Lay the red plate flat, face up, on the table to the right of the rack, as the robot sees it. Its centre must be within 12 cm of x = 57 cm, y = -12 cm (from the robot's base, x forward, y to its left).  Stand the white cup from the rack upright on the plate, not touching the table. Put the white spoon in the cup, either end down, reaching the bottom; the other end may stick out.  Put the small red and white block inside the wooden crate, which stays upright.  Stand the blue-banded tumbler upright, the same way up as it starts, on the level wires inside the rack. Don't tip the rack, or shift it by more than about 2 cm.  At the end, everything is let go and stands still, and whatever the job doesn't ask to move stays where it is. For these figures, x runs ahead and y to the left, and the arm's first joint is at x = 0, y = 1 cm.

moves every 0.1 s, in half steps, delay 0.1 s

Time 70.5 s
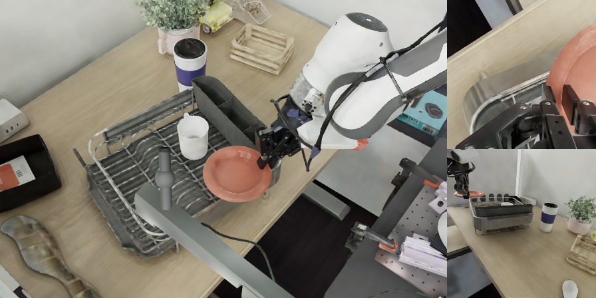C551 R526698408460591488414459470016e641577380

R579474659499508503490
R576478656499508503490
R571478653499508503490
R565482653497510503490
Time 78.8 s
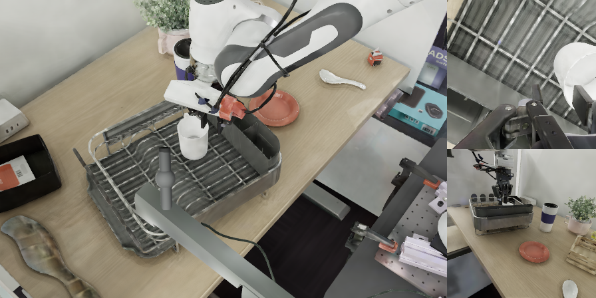C551 R496709435500600500408500539036e598590400

R484488495
R492496496
hold
hold
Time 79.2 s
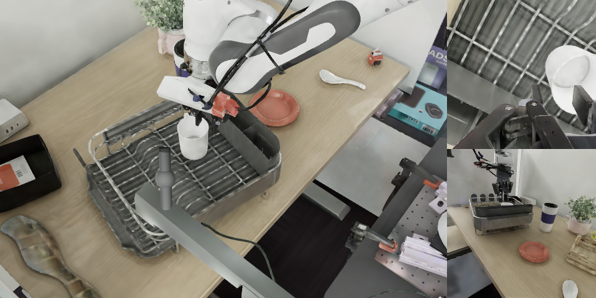C551 R494707434500600500408500540036e598591400

hold
hold
hold
hold
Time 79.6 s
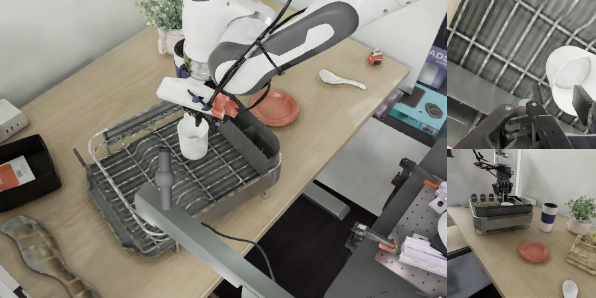C551 R494708434500600500408500540036e597591400

R501518502
R499540504
R497556505
R496566506
R492560507
R492550507
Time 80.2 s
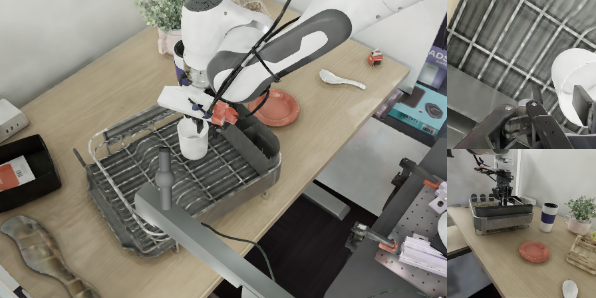C551 R495715434502600499408503540036e594593401

R492532507502500506484
R492516507502500506484
R492506507502500506488
R492500507502500506500
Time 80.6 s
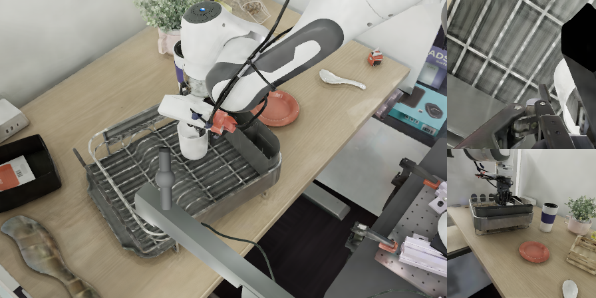C551 R495719434503600499408503540020e592595402

R492500507502500506500
R492500507502500506500
R496502506
R499502504
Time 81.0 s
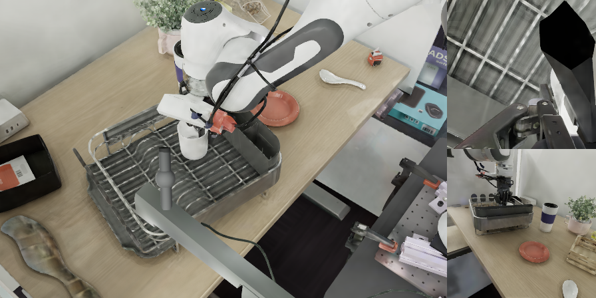C551 R493719435501600500408501540020e592595402

R503504501
R504504501
R504504499
R504502499500500500479
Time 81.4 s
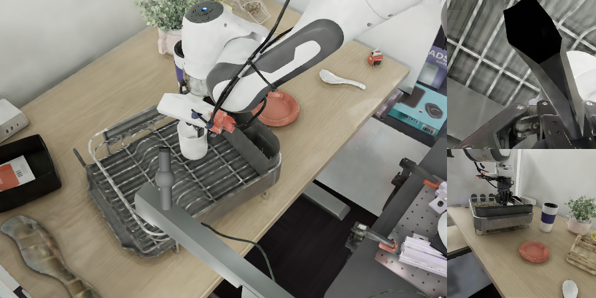C551 R493719435500600500408500540020e592595402

R502500499500500500479
R502498499500500500483
R502498499500500500493
R504500499
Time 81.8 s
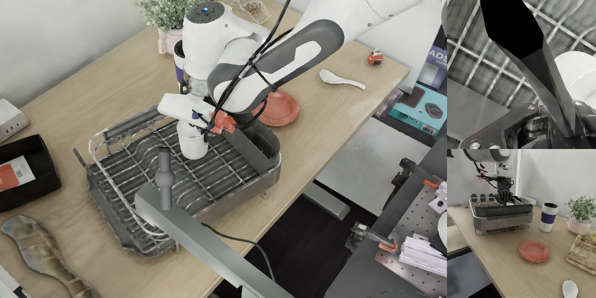C551 R493719435500600500408500540004e592595402

R504500499
R504500499
R504500499
R504500499
R504500499
R504500499
R504500499
R504500499
R504500499
R504500499
R504500499
R504500499
R504500499
R504500499
R504500499
R504500499
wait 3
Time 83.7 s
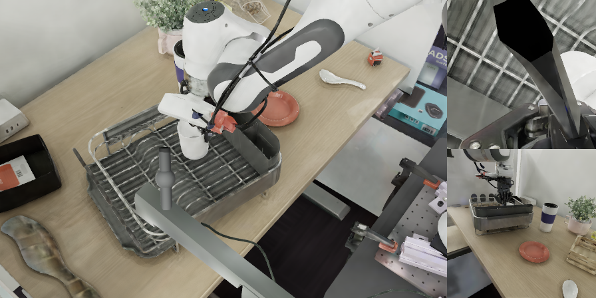C551 R493719435500600500408500540004e593595402

hold
R502476499
R500448500
R497410499501498502496
R490376501
R481360500498476513496
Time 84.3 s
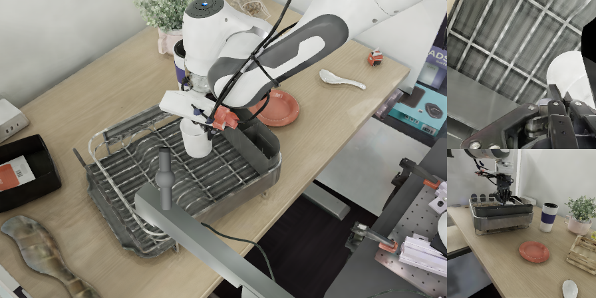C551 R496713435503600500408503540004e596592401

R474360498496456520496
R487378513495440523496
R505396526493432523496
R542420562494440519496
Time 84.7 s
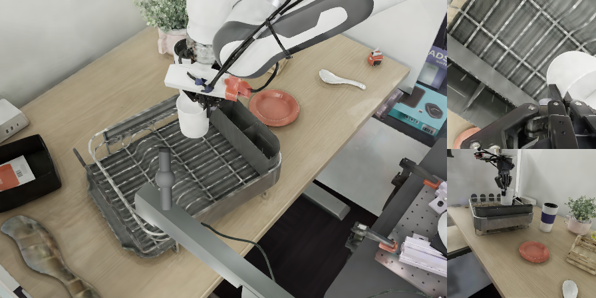C551 R495695437496600499401496517004e604587400

R573434591498448513496
R597448611500462506496
R606456618503470503496
R605468616505476503496
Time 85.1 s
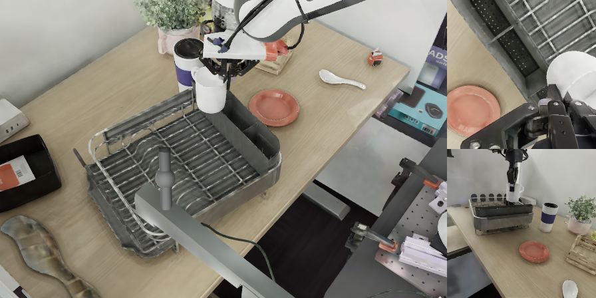C551 R509688453495600498400495495004e612583401

R605480616507478502496
R606504614506478500496
R606524614506478500496
R598560602506478500496
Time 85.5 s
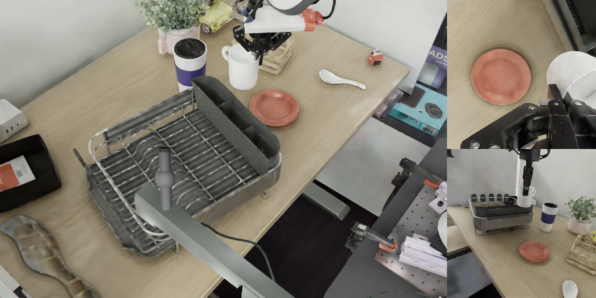C551 R528689471499600499401498486004e618582403

R587586593506480500496
R564604577505480503496
R546614567505482503496
R526608557506484504496
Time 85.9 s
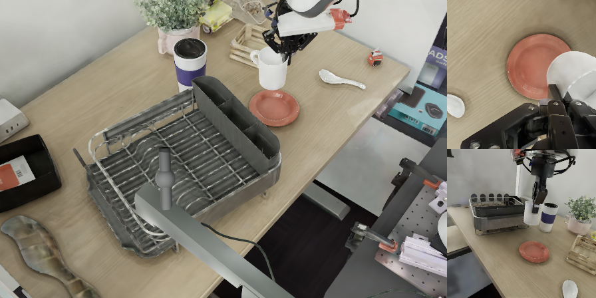C551 R544703481502600498403502478004e618583407

R515598552506488506496
R500582544504490507496
R493568541505492509496
R482556536506494511496
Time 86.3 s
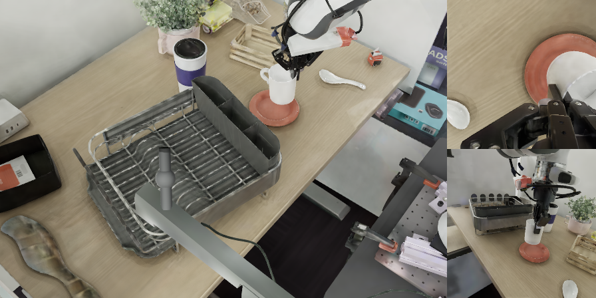C551 R550719484505600497404504473004e613586413

R476548529506496511496
R473540526506498511496
R470534525506500511496
R470526525506500511496
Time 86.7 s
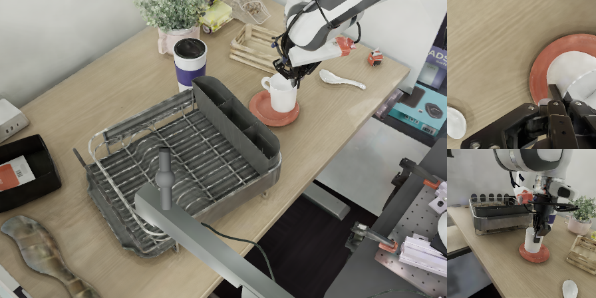C551 R551725485505600497404504472004e611589416

R470522523506500513496
R470518523506500513496
R470514523506498513496
R470512523506498511496
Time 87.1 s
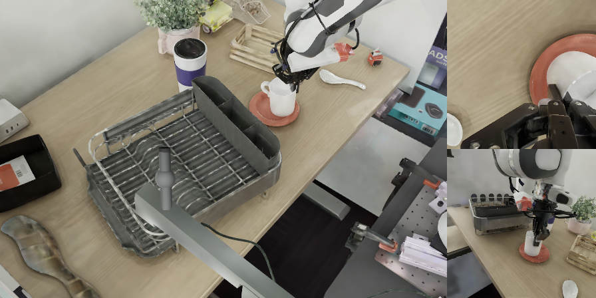C551 R551729485505600498404504472004e609590417

R470510523506498511496
R470510523506500511496
R470512523506500511496
R470512523506500511496
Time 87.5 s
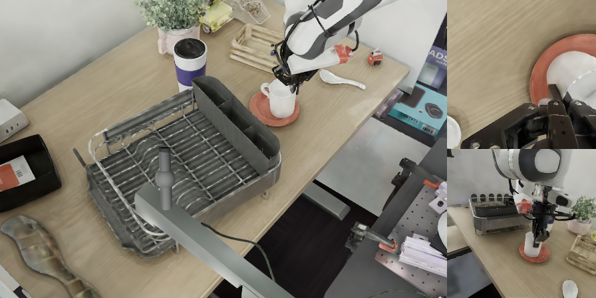C551 R551730485505600498404504472004e609590417

R469512521506500511496
R471512520506500511496
R471512520506500511496
R471512520506500511496
R471512520506500511496
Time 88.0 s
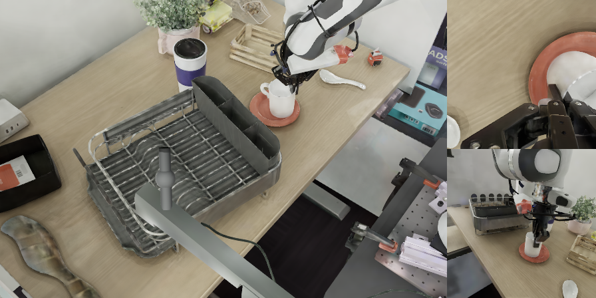C551 R550731486504600498404503472004e608591418

R475506519503498509496
R482498515502498506496
R487498511
R492496509
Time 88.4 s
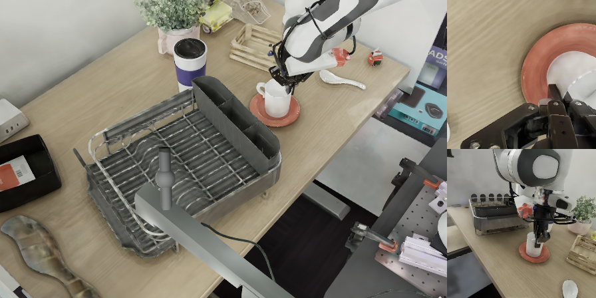C551 R548732487500600500404500472004e607592419

R496496506
R499496503
hold
hold
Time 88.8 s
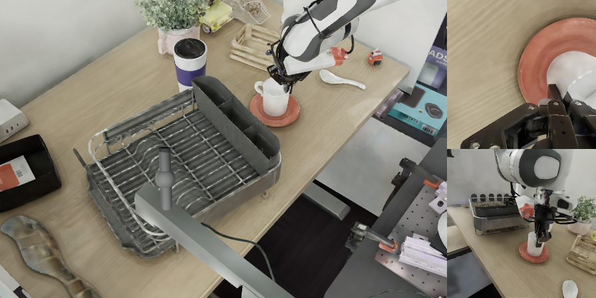C551 R547732488500600500404500471004e607592419

hold
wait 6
R501498497500500500523
R501498497500500500523
R501498497500500500520
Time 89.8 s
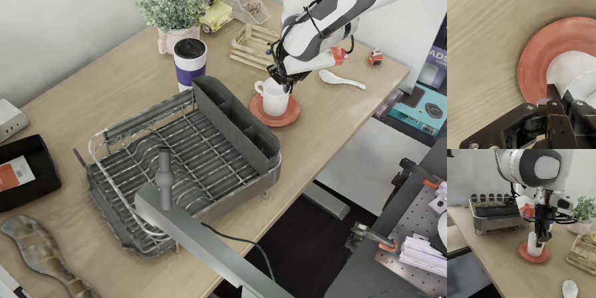C551 R547732488500600500404500471015e607592419

R501498497500500500511
hold
hold
hold
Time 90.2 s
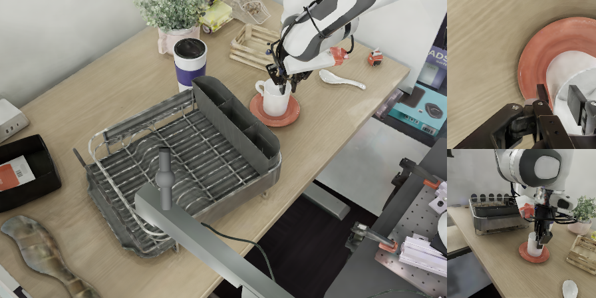C551 R547731488500600500404500471027e608591418

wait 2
R503500497
R503500497
R503500497
R503474497
R504450499
R514408504503490501500
R525374511503480503500
R554378522508458506511
R582394531511442507511
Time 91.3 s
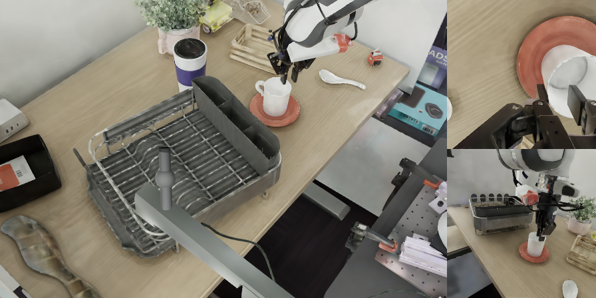C551 R548715490496600501409497460034e615586413

R615446541511432509510
R634488545511426507500
R643528553511426507500
R641552562514426510500
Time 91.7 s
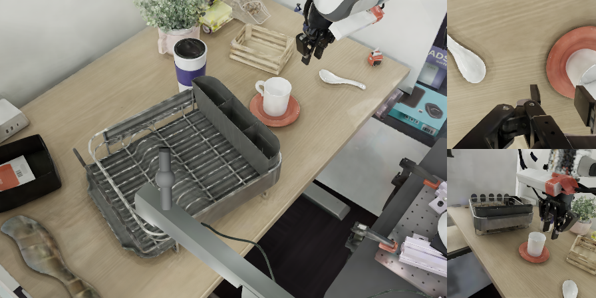C551 R565710496492600502426496433040e624582410

R636564566514428510500
R633570567514430510500
R615572564515438508500
R598574564515446506500
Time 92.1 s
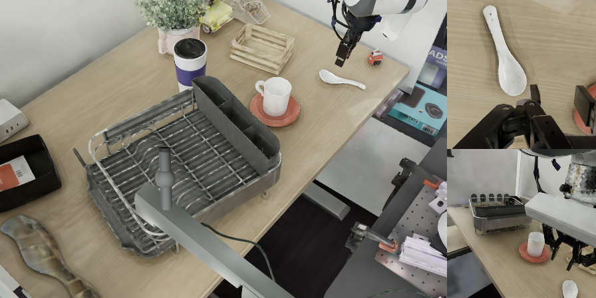C551 R587718503485599502455495411040e628583414

R569576553511460502500
R545578544509472501500
R519572536508482499500
R505566534508490499500
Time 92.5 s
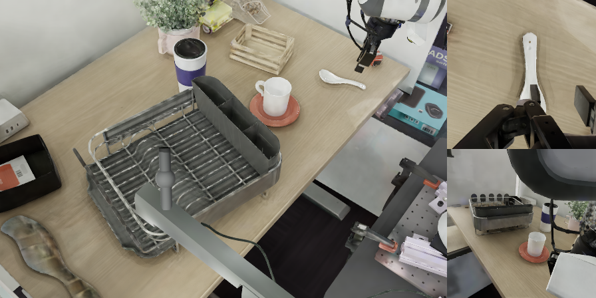C551 R597727506483599502471497404040e628585420

R496554533508494499500
R496546533506498500500
R498532532506500500500
R498522532506500500500
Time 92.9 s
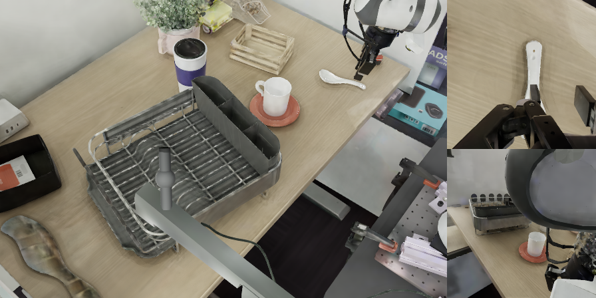C551 R597733506483599502474497404040e627587424

R498516532506500500500
R498512532506500500500
R500512530506502500500
R500514530506502498500
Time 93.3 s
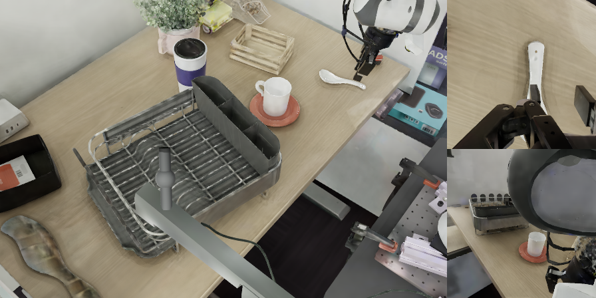C551 R597733507483598502474498403040e626588425

R500514523
R499512517
R499508509
R499502504
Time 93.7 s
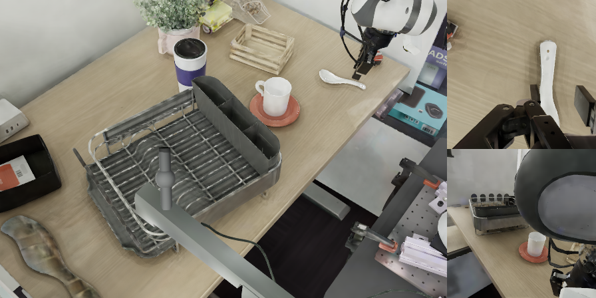C551 R597735510483599504473499404040e626589427

hold
R499494498
R499494496
R501496496
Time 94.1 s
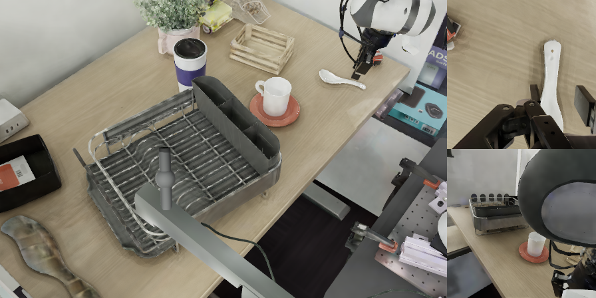C551 R597735511483599504473500404040e625590428

R501496496
R501496496
R501496496
R501496496
R501496496
R501514496
R501534496
R501550497
R502562499
R503560501
R504552505
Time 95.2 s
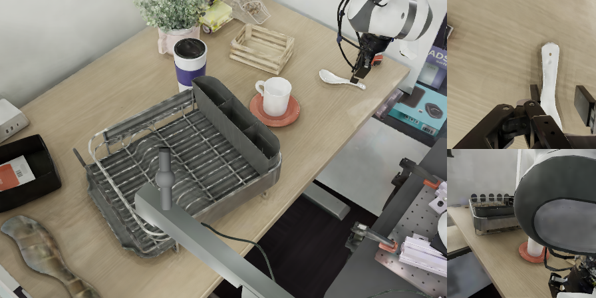C551 R597740509484599504473500404040e624592430

R503540509
R502534512
R501524515501498504487
R500520513501498504487
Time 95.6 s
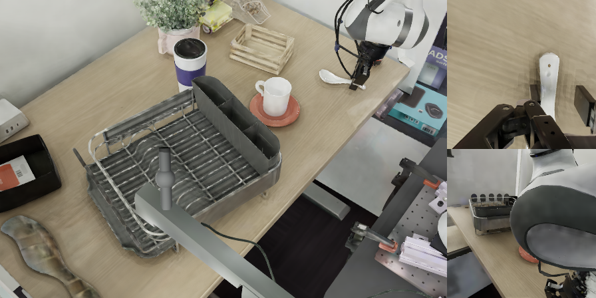C551 R597744509484599504473500404036e623593432

R500516513501498502490
R502514512
R500514513
R500514513
R501514510
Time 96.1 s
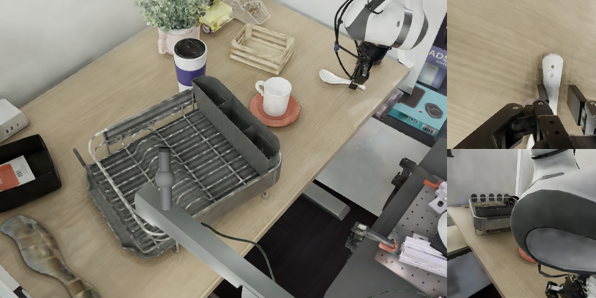C551 R597745509484599504474500403026e623594433

R501510508
R501506504
hold
R500500500501500502473
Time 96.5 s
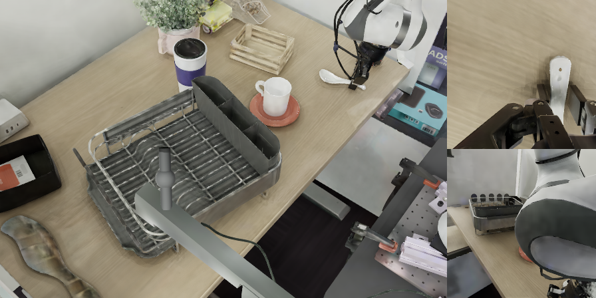C551 R597746511484599504474500403026e623595435

R499500498500500500473
R499500498500500500477
R501500496500500500484
R501500496500500500484
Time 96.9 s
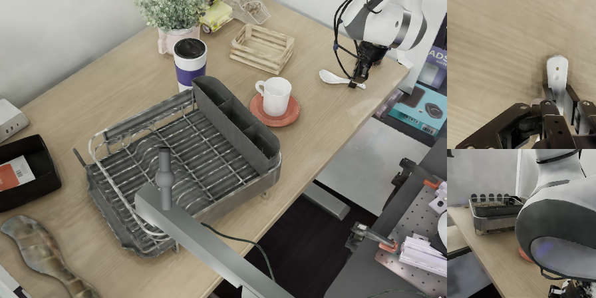C551 R597746511483598505474500403016e624595435

R501500496500500500484
hold
hold
hold
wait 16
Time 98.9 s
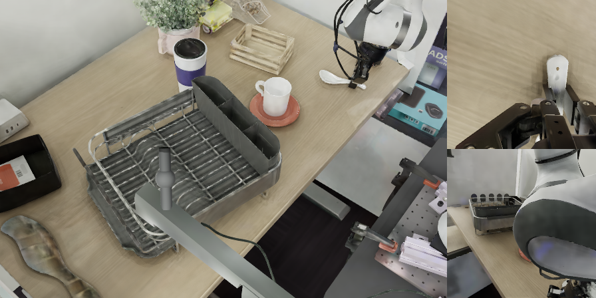C551 R597746510483598505474500403016e624595434

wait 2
R499474498497502499490
R498446494495504497490
R488438470477520493490
R477432451460536488490
R458420438451550481490
R443414439449556473490
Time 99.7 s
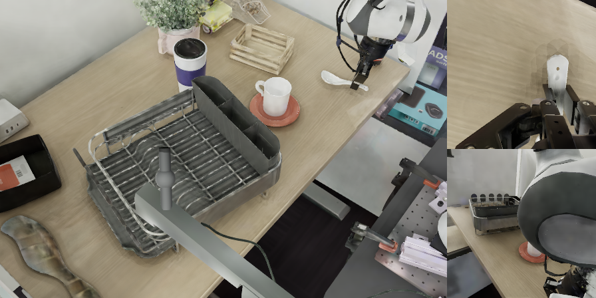C551 R595741502486598490462485409016e623592430

R434402442452560464490
R430396443452560459490
R429388446455562454490
R429382448456562452490
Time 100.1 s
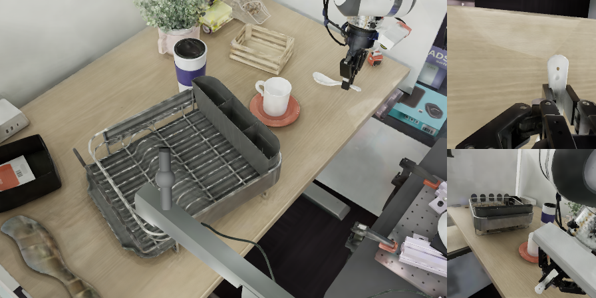C551 R584728490494594466435470430016e620590425

R428380450457560449490
R427378453457558447490
R419380456454556446490
R408386459452556445490
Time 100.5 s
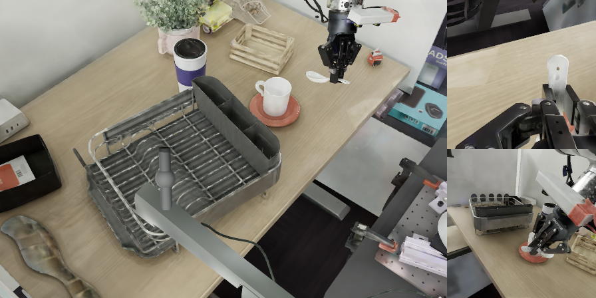C551 R573711478500584445413473459016e616591425

R394400468452550447490
R384414476450542447490
R385436492455526454490
R392454505459514461490
